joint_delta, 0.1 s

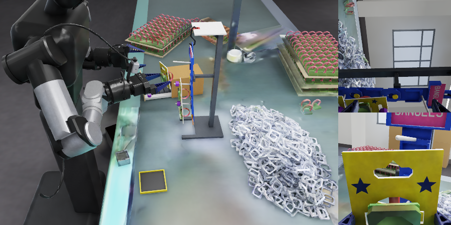R joints -34 -42 78 -131 62 67 -5, 382 4 302, 90 42 8, 42 -91 8, 73. L joints 13 67 -63 -140 -95 69 -111, 287 204 286, 100 -8 2, -2 0 100, 70. Camera 384 -1032 962, 1 78 -63, 100 -2 -1

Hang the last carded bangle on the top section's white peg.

R466550444444348562407487 L516521524462604512524459
